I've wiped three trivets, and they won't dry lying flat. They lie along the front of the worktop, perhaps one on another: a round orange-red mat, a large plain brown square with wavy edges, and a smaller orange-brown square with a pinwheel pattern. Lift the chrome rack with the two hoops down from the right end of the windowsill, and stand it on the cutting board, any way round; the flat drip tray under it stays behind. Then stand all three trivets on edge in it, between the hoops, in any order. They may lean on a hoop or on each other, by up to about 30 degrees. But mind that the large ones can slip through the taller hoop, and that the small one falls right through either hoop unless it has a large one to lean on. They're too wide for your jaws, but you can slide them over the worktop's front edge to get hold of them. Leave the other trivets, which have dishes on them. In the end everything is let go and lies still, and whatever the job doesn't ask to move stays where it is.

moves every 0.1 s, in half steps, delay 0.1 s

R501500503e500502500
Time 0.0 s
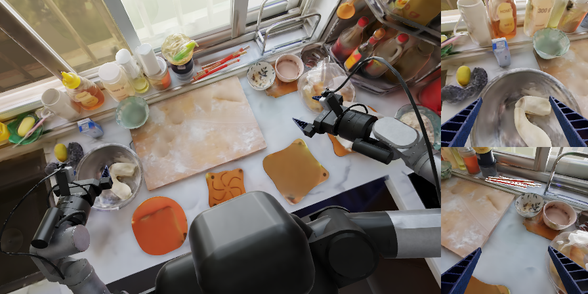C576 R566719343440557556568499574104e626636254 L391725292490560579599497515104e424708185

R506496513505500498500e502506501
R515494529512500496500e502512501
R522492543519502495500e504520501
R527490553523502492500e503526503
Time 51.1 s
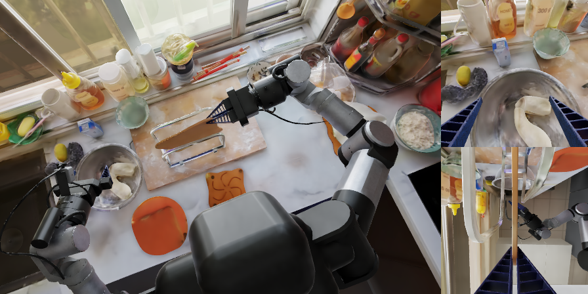C576 R486697322411528465538506408007e592674299 L391725292490560579599497515104e424708185

R529592498503502486494
R530596501501502485494
R532598501501502485494
R532600501501502485494
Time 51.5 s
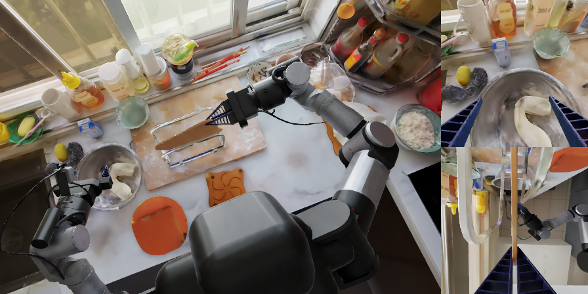C576 R485697321410527465538507408007e592675298 L391725292490560579599497515104e424708185

R533602502501502485494
R533602502502502484494
R535604505502502484494
R535606503501502485494
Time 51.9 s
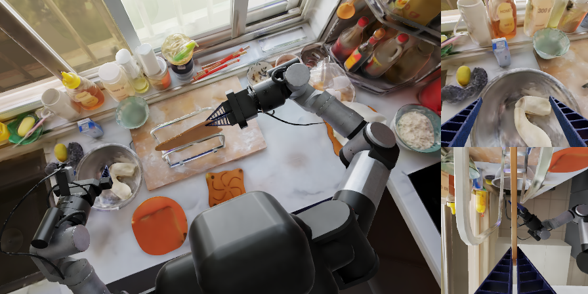C576 R485697320410527466538508408007e593675298 L391725292490560579599497515104e424708185

R535608503501502485494
R535612503502502484494
R537614504502502484494
R537616504501502485494
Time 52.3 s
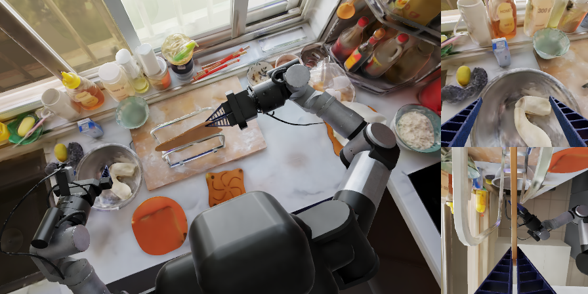C576 R485697320410527466538509408007e593675297 L391725292490560579599497515104e424708185

R537618504501502485494e496536483
R539620504502502484494
R539620504502500484494
R538618506502502484494
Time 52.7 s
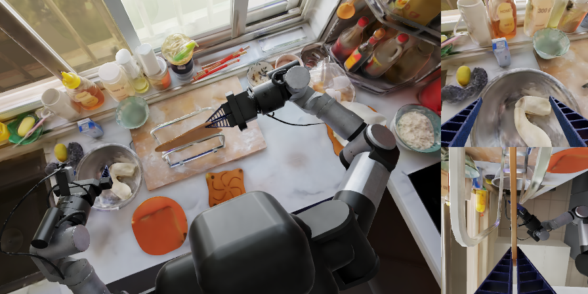C576 R485698319410527466538510408007e593676297 L391725292490560579599497515104e424708185

R538618508500502483494
R539618509500502483494
R539616509500502483494
R539616511500502483494
R539616511500502483494
R539616511500502483494
R539616511500502483494
